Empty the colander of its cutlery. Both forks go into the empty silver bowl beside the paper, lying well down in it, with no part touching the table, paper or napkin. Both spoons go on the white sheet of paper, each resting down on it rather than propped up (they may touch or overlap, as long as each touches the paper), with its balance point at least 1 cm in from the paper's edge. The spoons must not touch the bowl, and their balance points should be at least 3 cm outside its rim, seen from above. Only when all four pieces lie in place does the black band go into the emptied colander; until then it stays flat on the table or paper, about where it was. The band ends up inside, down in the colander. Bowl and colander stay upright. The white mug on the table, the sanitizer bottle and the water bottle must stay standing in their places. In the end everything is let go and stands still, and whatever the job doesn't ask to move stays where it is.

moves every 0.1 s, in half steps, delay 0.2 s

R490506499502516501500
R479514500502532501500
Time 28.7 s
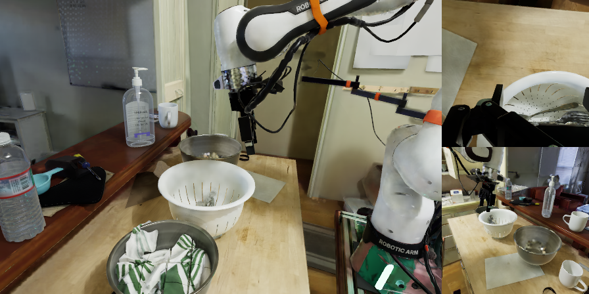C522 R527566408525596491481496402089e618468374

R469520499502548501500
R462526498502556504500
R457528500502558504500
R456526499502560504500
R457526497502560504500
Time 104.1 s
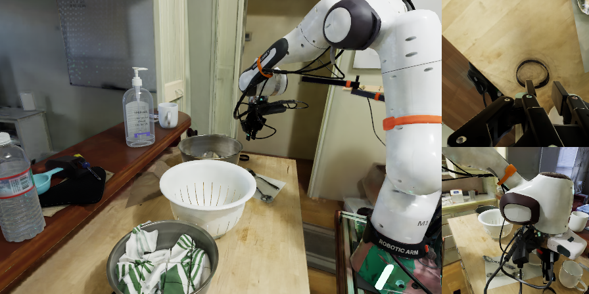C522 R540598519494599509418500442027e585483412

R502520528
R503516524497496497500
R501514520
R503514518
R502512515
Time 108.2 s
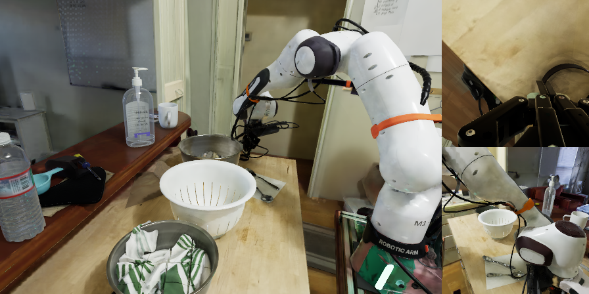C522 R540624530495600506420500439004e577500428

R501478498
R501448496
R501420496
R502380494
R506352490
R512378484495500496497
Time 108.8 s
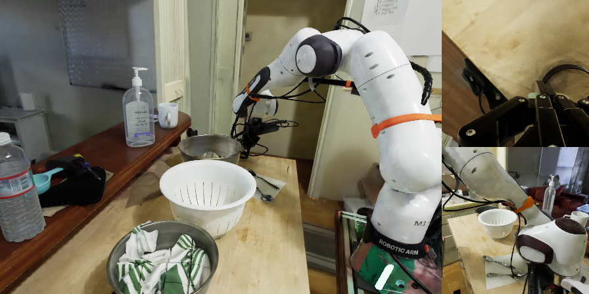C522 R539619532493599509421499439004e578498427

R514416481495502493497
R516456479495502493497
R517484480495504490497
R517492480495504490497
R517490483495504490497
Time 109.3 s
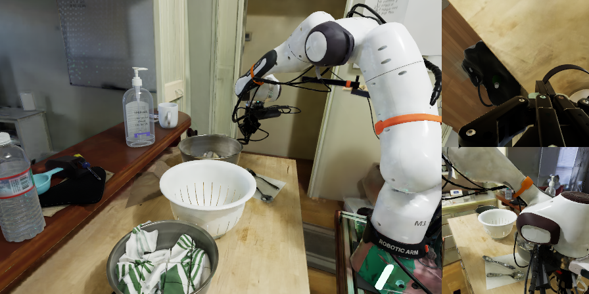C522 R538605532491599509421498438004e581492423

R512488486497502495497
R508486491
R505488494
R504490495
R501496496
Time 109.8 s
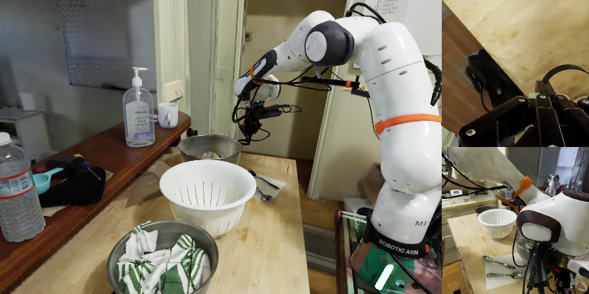C522 R540605530494600507420500439004e580492422

hold
hold
hold
hold
hold
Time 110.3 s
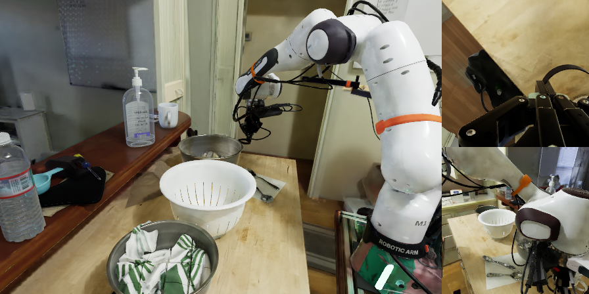C522 R540604529494600506420500440004e581491421

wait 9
R497482495
R493466486
R491442471
R490426457
R490418441
R494416431
R495420424495502496497
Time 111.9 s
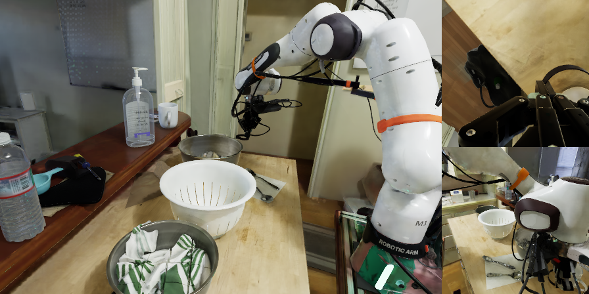C522 R537596528493599509421500439004e582488418

R495428418495502496497
R494438413495504496497
R494446407495504496497
R492456403495504496497
R492462400
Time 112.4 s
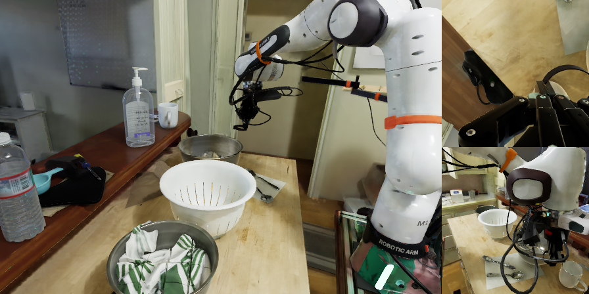C522 R533582516493599509421500439004e587480408

R489472397
R489478394
R489486394
R486492395
R486496397
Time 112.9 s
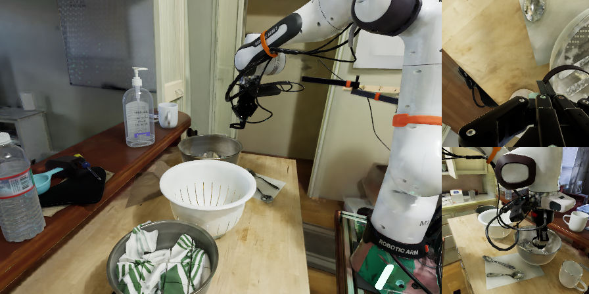C522 R528576500494600508421500439004e593474399

R485496399
R484496403
R482496405
R481496409
R481496409
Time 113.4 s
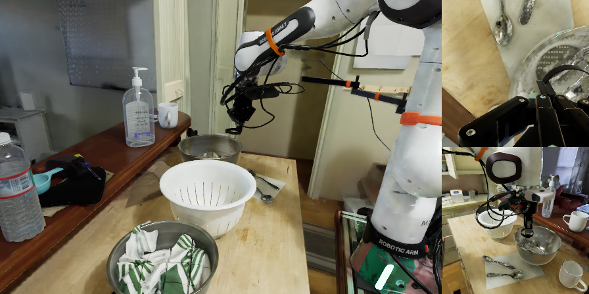C522 R522576479495600506421500439004e600471391

R480496411
R480496411
R479496412
R479496412
R480496413
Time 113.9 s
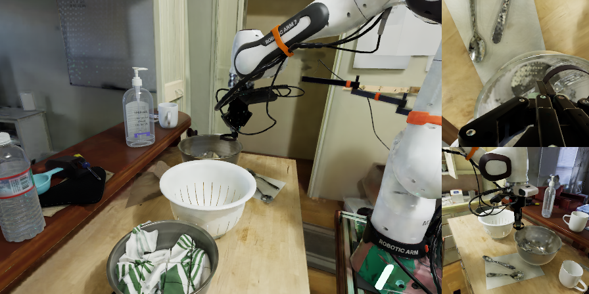C522 R517576462495600506421500439004e605469385

R479494415
R479494415
R477494414
R476496415
R476498415
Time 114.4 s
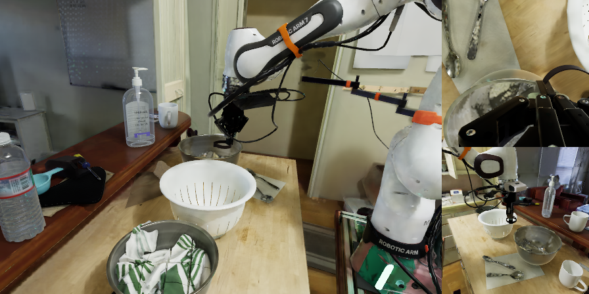C522 R511576444495600506421500439004e609468380

R476506418
R478514419
R477526424
R477536426
R479548433
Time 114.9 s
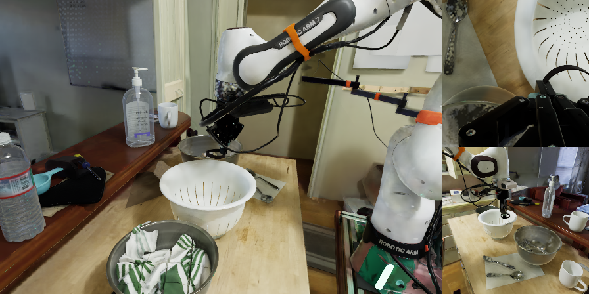C522 R506578427495600507421500439004e610468377

R479558439
R480572450
R479582457
R479588466
R480592469
